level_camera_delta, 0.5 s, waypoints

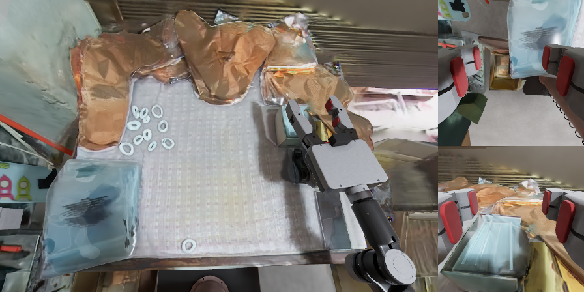R 294 493 329, -14 19 97, 99 2 14, 106. L -425 420 0, 0 100 1, 100 0 8, 105. Camera 623, 5 93 36, 100 -5 0

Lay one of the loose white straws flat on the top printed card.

R501507498499500500460 L500500500500500500501
